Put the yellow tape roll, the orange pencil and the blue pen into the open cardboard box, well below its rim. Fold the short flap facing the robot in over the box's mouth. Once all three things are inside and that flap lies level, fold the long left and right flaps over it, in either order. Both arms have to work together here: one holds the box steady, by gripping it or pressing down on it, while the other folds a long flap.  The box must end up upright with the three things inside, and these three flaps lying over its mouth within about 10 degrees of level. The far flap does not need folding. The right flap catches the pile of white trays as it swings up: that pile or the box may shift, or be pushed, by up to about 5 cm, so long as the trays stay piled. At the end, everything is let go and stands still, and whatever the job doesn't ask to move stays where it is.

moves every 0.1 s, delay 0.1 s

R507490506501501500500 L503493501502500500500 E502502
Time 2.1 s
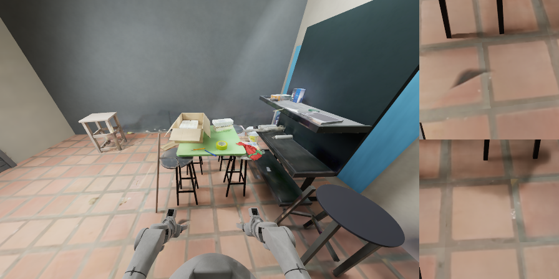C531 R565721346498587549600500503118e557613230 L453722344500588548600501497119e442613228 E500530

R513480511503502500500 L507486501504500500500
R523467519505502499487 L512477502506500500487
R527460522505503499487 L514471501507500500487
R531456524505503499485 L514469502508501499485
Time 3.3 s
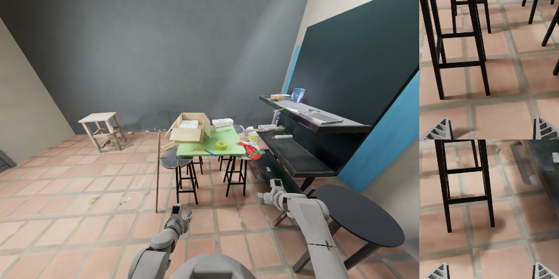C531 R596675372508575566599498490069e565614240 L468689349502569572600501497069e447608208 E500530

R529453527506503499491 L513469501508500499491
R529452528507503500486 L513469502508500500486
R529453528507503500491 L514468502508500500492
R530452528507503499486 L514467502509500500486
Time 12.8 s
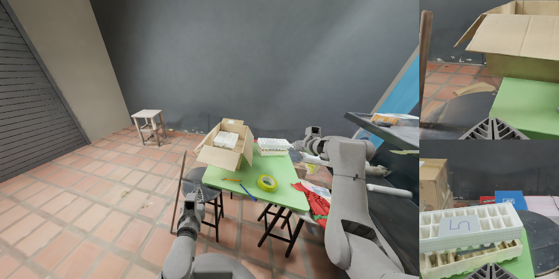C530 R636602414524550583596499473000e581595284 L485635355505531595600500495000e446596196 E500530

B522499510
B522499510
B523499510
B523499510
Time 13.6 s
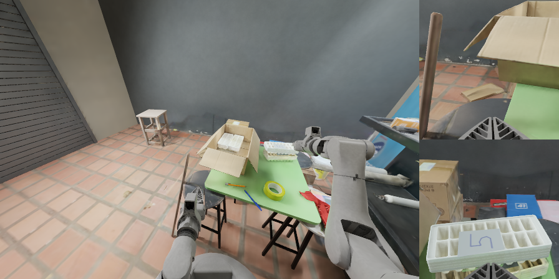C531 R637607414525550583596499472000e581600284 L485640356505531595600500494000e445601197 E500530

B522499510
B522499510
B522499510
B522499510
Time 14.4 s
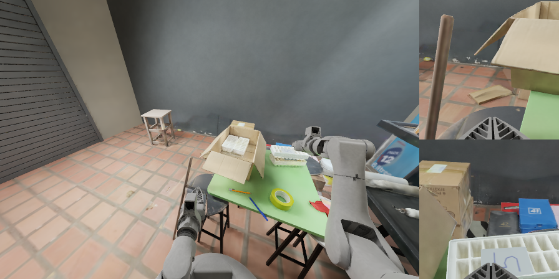C531 R638607414525550583596499472000e582600284 L486640356505531595600500494000e446601197 E500530

B523499510
B522499510
B522499510
B522499509
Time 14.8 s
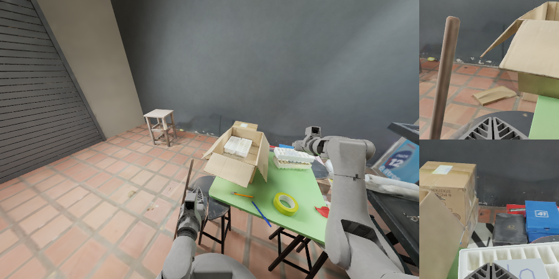C530 R635603415525550583596499472000e579597285 L483637357505531595600500494000e443598198 E500530

B522499509
B523499510
B523499510
B518500507
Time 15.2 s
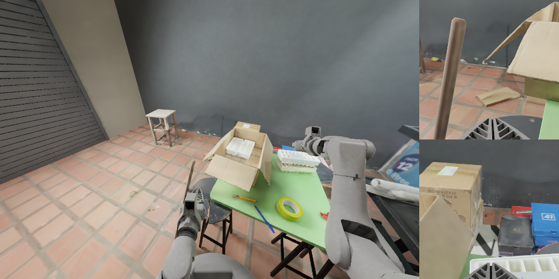C531 R637607415525550583596499472000e581600286 L485640358506531595600500494000e445601199 E500530

B513500504
B508500502
hold
hold
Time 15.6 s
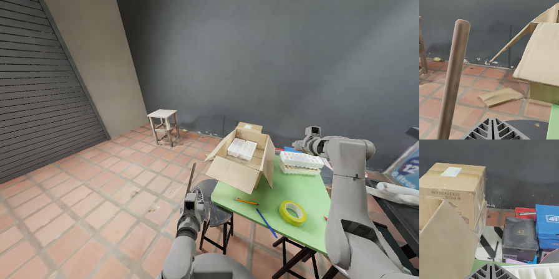C531 R636607411525550583596499472000e579600281 L483640354506531595600500494000e443601195 E500530

hold
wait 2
R499503504e499500501
R494512515e498498504
R486522528499500501500e497496508
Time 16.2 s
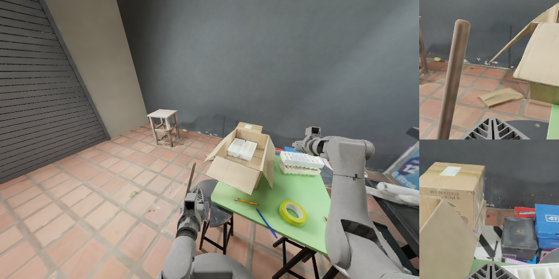C531 R636607411525550583596499471000e579600281 L483640354506531595600500494000e443601195 E500530

R482533536497501502500e497492513
R485540536496503502500e498490515
R489544531496506502500e497490515
R495546522495508502500e497491514
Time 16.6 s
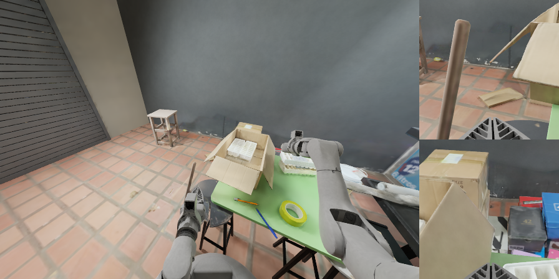C531 R629621423525554580595500470000e578598285 L483640354506531595600500494000e443601195 E500530

R500544513495509502500e498491513
R505535505495509501500e499492510
R505522501497506501500e500495506
R503507501e500498503
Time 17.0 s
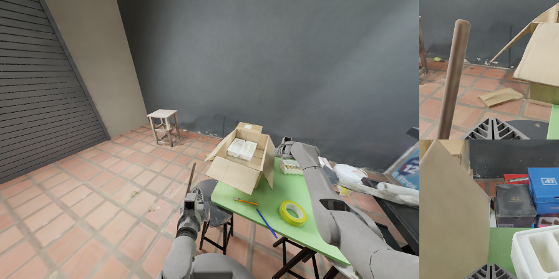C531 R629640429534561572591500458000e577594290 L483640354506531595600500494000e443601195 E500530

hold
R499499501
R499499501
R499499501
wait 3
R502500500
R505500499
R510500498
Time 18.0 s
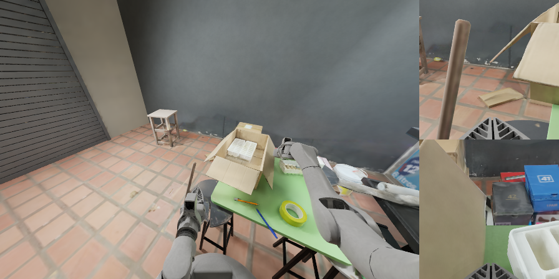C531 R630641429534561571590500457000e577594291 L483640354506531595600500494000e443601195 E500530

R513500497
R515500496
R516501496
R516502495
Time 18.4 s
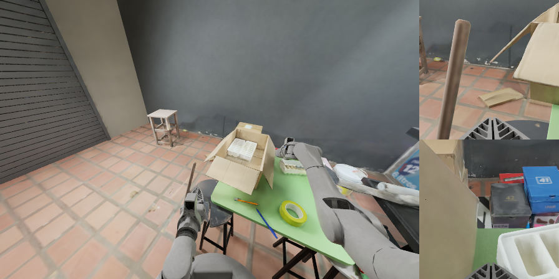C531 R634640428534561572590500457000e579593290 L483640354506531595600500494000e443601195 E500530

R516502494
R515502495
R515502495
R509499495
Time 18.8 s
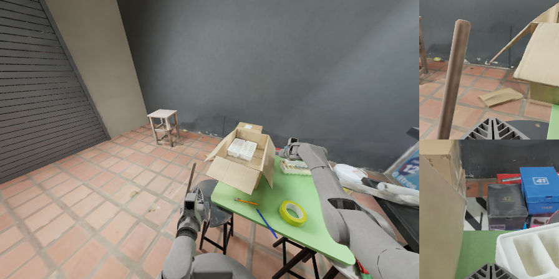C531 R639640427534561572590500457000e582593290 L483640354506531595600500494000e443601195 E500530

R504496495
R492482483499496500514
R485468470499491500506
R484466460500486499507
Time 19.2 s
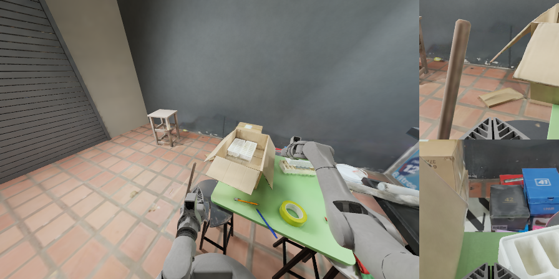C531 R637634424531561573592501461004e585594286 L483640354506531595600500494000e443601195 E500530

R483472455499482499500
R484476452498480499506
R486475452498480498506e555487450
R487476453499481498508e556478447
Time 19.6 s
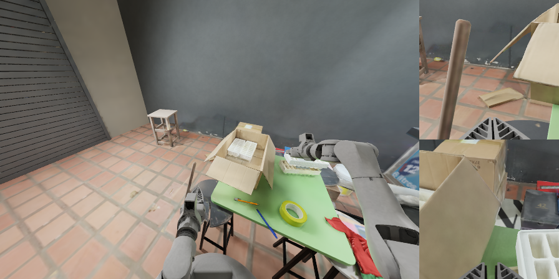C531 R628620408511560579599502485008e599595272 L483640354506531595600500494000e443601195 E500530

R490476454499481497506
R487478454498480497508
R483478455498480498506
R483480456498480499508
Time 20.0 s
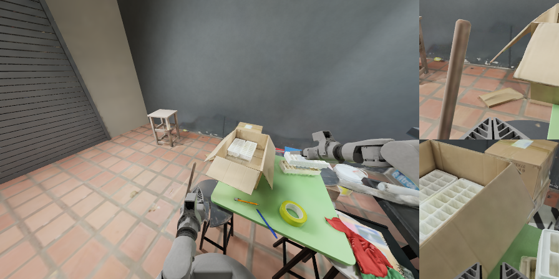C531 R623609393492560580600501509015e616586255 L483640354506531595600500494000e443601195 E500530

R484482455498480498506e523466461
R483482455498480498508e518469466
R482485455497480498506
R482483455497480499508
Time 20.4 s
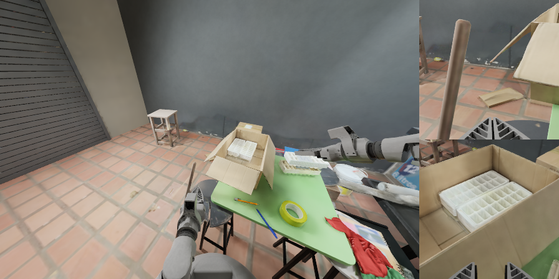C531 R615596375468559574591499540025e626573239 L483640354506531595600500494000e443601195 E500530

R482481455498480499506
R482478455499481500508
R482477456499481500506
R483475456499481499508
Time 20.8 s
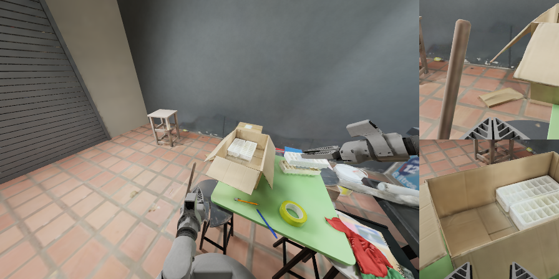C531 R607585357449560561576500564033e629566233 L483640354506531595600500494000e443601195 E500530

R483473455499480499506
R490485473499488500500e507470486
R494506487496495500500e503485492
R498507496
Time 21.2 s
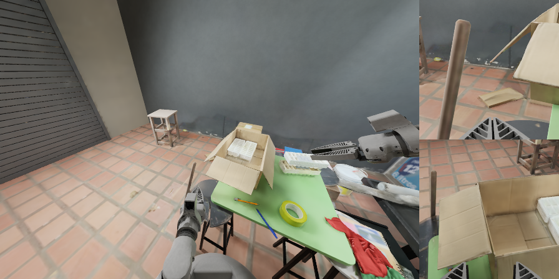C531 R602576344438560550562499578038e631558229 L483640354506531595600500494000e443601195 E500530

hold
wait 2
R499501499e500501499
R499506501e499503500
R499513503e499506501
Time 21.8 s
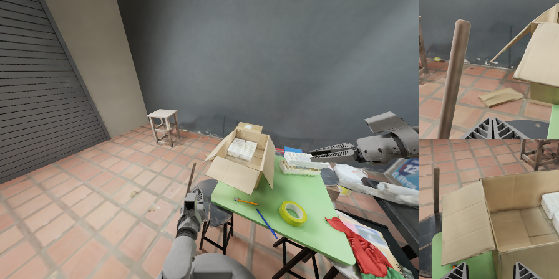C531 R601577344438561549562500579038e631557229 L483640354506531595600500494000e443601195 E500530

R499520505499500499500e498509503
R499526508e497512505
R496529510499500498500e497514506
R494533511499499498500e496515508
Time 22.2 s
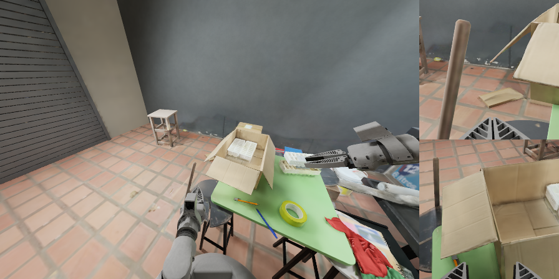C531 R600588345437563547561502579038e630561230 L483640354506531595600500494000e443601195 E500530

R491536512499498498500e495516510
R490539513499498498500e495518511
R487540513499497498500e494518512
R483540514499496498500e493518514
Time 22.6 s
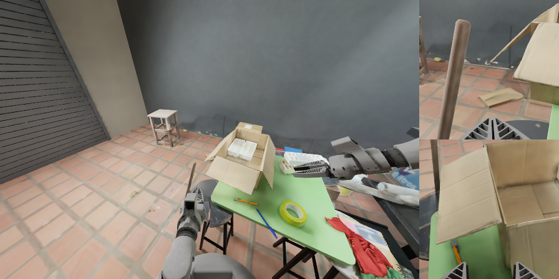C531 R595605348437566541558505581038e628568234 L483640354506531595600500494000e443601195 E500530

R479541514500495497500e493518515
R477540514501495497500e492517515
R473539513500494497500e492516516
R471538512500493496500e492515519
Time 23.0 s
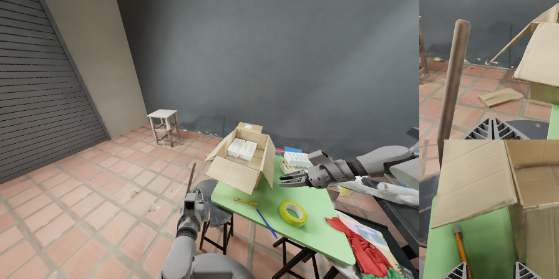C531 R585625351437569534552506585038e625575239 L483640354506531595600500494000e443601195 E500530

R471535513501492496500e492513519
R470533511502492496500e492512518
R471530510502492496500e493510517
R470528507502491496500e493509517
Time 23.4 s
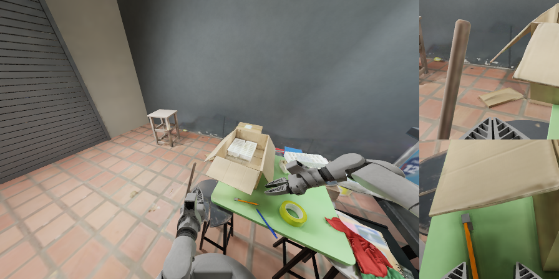C531 R573643352437573525542505590038e622580246 L483640354506531595600500494000e443601195 E500530

R473524507502491496500e493507517
R475521506502492496500e494506516
R478519506503493496500e495504514
R480516505503493496500e496503512
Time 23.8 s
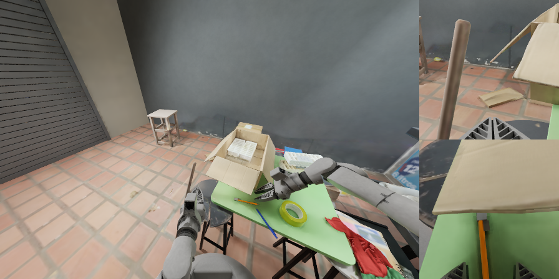C531 R562655352438577518531503595038e620583252 L483640354506531595600500494000e443601195 E500530

R483513503502494497500e496502512
R487509504502495498500e497502510
R491507503502496498500e498501507
R495504504502498498500e498501505
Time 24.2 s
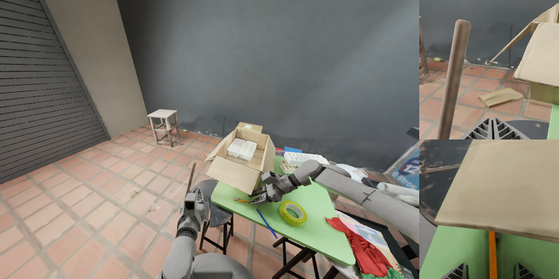C531 R555661351440579514524501597038e618584255 L483640354506531595600500494000e443601195 E500530

R498500503e499500503
R499500502
hold
hold
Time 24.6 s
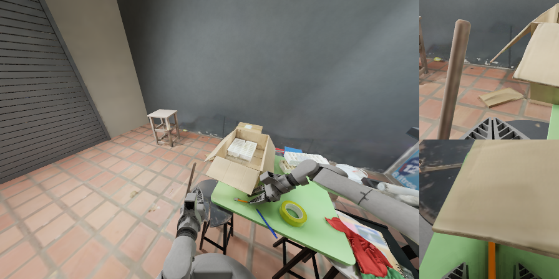C531 R554661352441579514523500597038e618584256 L483640354506531595600500494000e443601195 E500530

hold
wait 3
R500500500499499497500e503494505
R505500498498499492500e509482512
R510496501498500490500e512478513
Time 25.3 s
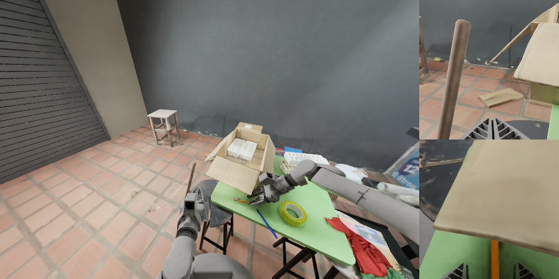C531 R554663350443582512522501598038e619583257 L483640354506531595600500494000e443601195 E500530

R509493504500501494500e507486508
R503493505
R500497501
hold
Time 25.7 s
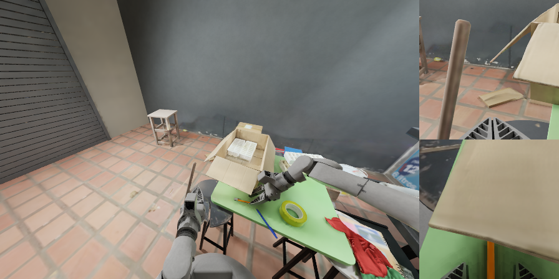C531 R557662351450586512522500597038e621578260 L483640354506531595600500494000e443601195 E500530

hold
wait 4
R501500500
R502501499
R503501499
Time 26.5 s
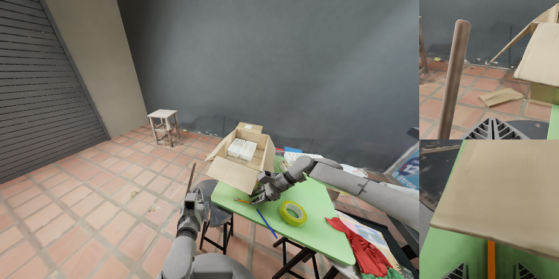C531 R557662351449585512523500597038e621578259 L483640354506531595600500494000e443601195 E500530

R503501499
R502501500
R502501499
R502501499
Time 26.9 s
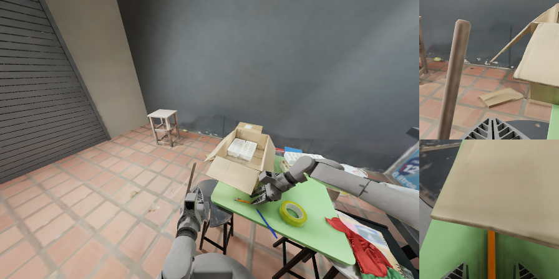C531 R558663351449585512523500597038e622578259 L483640354506531595600500494000e443601195 E500530

R503501500
R503501500
R503501500
R502501500
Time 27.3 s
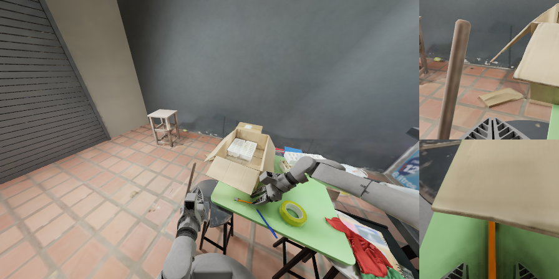C531 R559663350449585512522500597038e622578258 L483640354506531595600500494000e443601195 E500530

R502501500
R502501499
R503501499
R502501500
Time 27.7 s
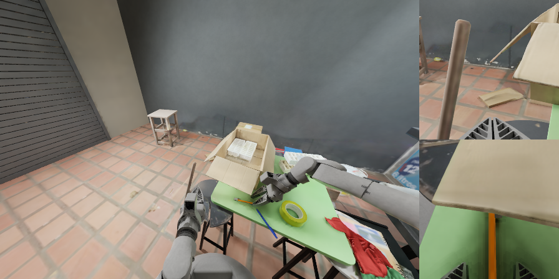C531 R560663350449585512522500597038e622577258 L483640354506531595600500494000e443601195 E500530

R501502501
R500502501
R500503500
R500504500e497506498
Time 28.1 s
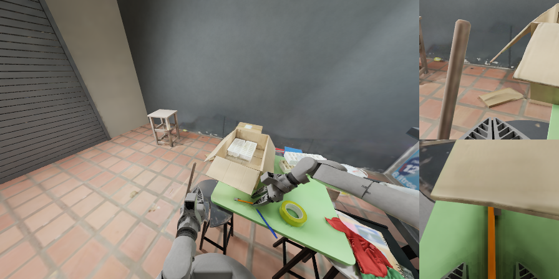C531 R560664350449585512523500597038e622578258 L483640354506531595600500494000e443601195 E500530

R500505500e496507499
R499505498
R500503498
R500502500
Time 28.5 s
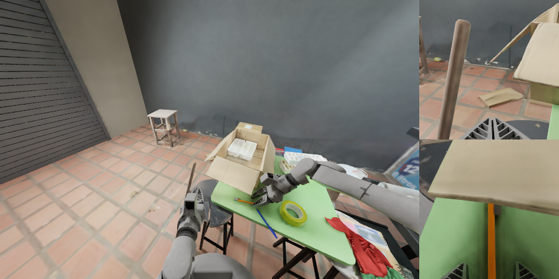C531 R560665350449585512523500597038e621579258 L483640354506531595600500494000e443601195 E500530

R500503500
R501503500
R501503500
R501504500
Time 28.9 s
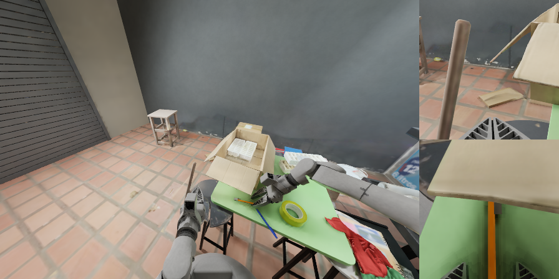C531 R560665350449585512523500597038e621579258 L483640354506531595600500494000e443601195 E500530

R500504500
R500505499
R500505499
R500504500
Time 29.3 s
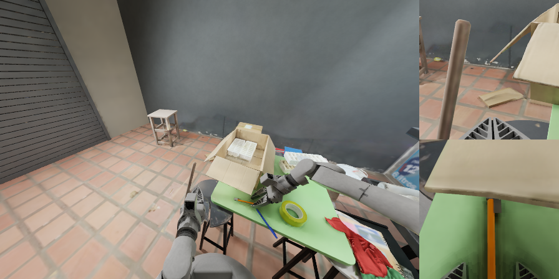C531 R560666350449585512523500597038e621580258 L483640354506531595600500494000e443601195 E500530

R500504499
R500504500
R500505500
R500505500
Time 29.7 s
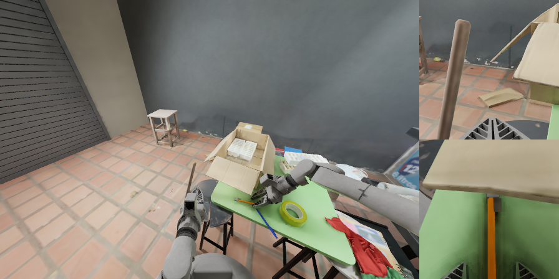C531 R560667350449585512523500597038e621580258 L483640354506531595600500494000e443601195 E500530

R500504500
R500500500
hold
hold
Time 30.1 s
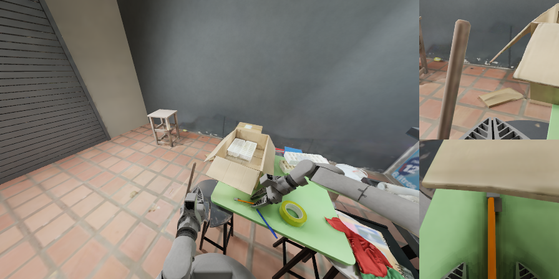C531 R560667350449585512523500597038e620580258 L483640354506531595600500494000e443601195 E500530

hold
hold
R501496500
R501491500
R500484501
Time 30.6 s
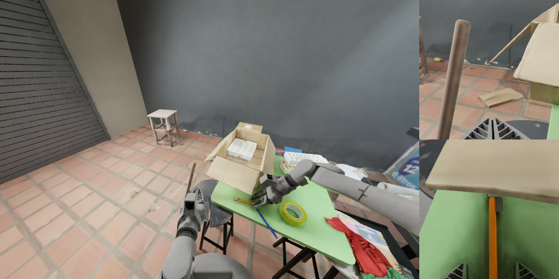C531 R560666350450586512522500597038e621580258 L483640354506531595600500494000e443601195 E500530

R499478500
R499485500
R500494500
hold
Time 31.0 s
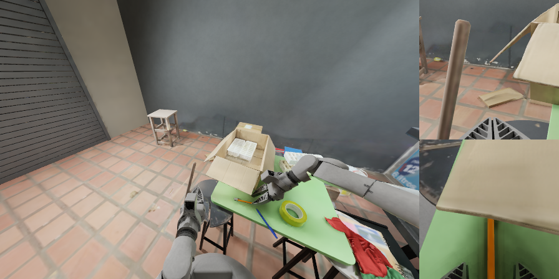C531 R560661350450586512523500597038e622577258 L483640354506531595600500494000e443601195 E500530

hold
R494501501e499501502
R485504503e496504507
R481505504e495504509
R488500505e497502506
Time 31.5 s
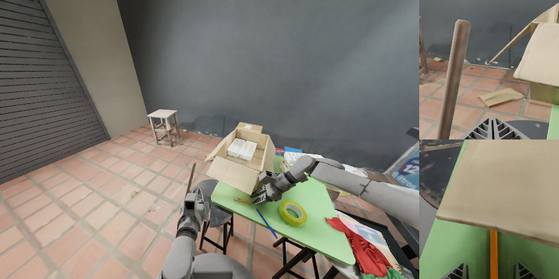C531 R557662350450586511522500597038e622578259 L483640354506531595600500494000e443601195 E500530

R496498503
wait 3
R498501500
R499502500
R499503500
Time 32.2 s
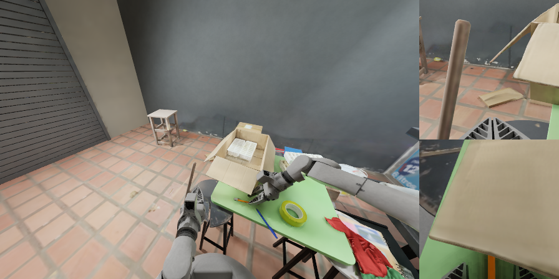C531 R555662352450586512523500597038e621578260 L483640354506531595600500494000e443601195 E500530

R500504500
R500504500
R500504500
R501503500
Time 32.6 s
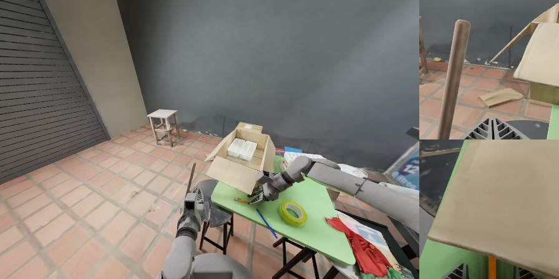C531 R555663351449585512523500597038e621579260 L483640354506531595600500494000e443601195 E500530

R501503500
R501504500
R501505499
R501505500
R501505500
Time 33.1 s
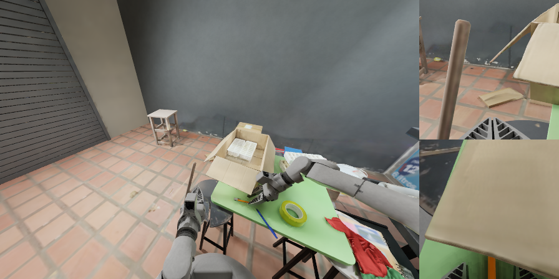C531 R555664352449585512523500597038e620579260 L483640354506531595600500494000e443601195 E500530

R501504500
R501503500
R501504500
R501504500
R501504499
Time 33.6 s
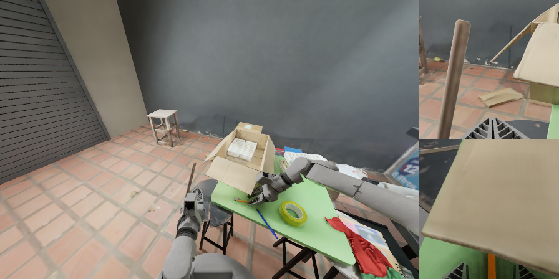C531 R555665352449585512523500597038e620579260 L483640354506531595600500494000e443601195 E500530

R501504500
R501505499
R501504500
R501504500
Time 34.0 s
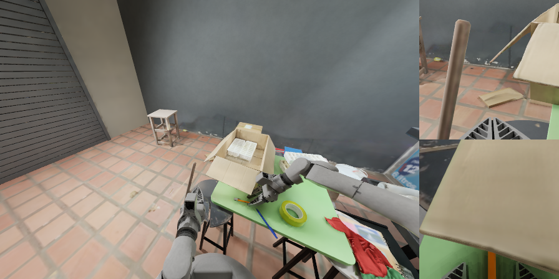C531 R555665352449585512523500597038e620580260 L483640354506531595600500494000e443601195 E500530

R501504500
R501504500
R501504500
R501504500
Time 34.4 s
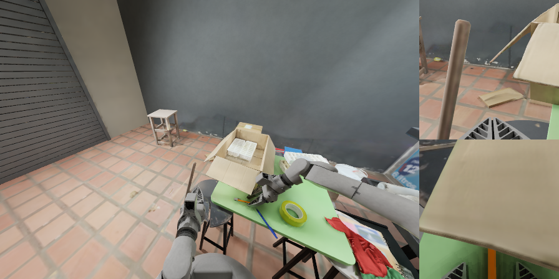C531 R555666352449585512523500597038e620580260 L483640354506531595600500494000e443601195 E500530

R501504500
R501504499
R501504499
R501504499
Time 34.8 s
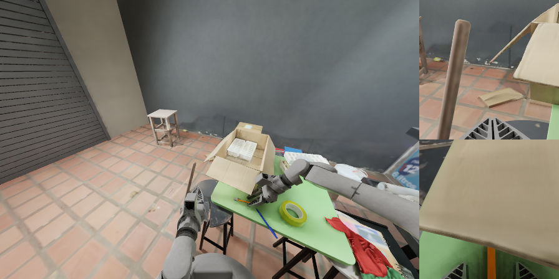C531 R555667352449585512523500597038e620580260 L483640354506531595600500494000e443601195 E500530

R500500500
hold
hold
hold
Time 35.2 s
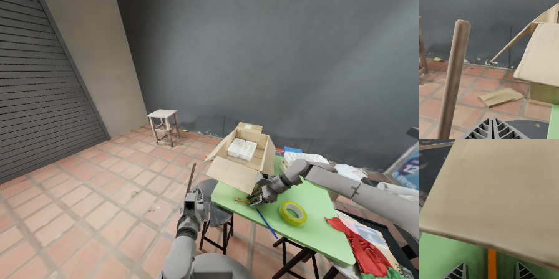C531 R555667352449585512523500597039e620580260 L483640354506531595600500494000e443601195 E500530

hold
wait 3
R500500500500500500461
R500500500500500500461
R500500500500500500481
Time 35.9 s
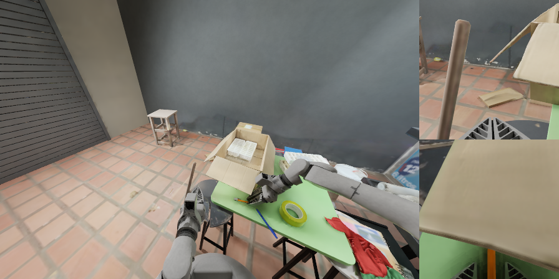C531 R555667352449585512523500597012e620580260 L483640354506531595600500494000e443601195 E500530

hold
hold
hold
R500489496
R499478493
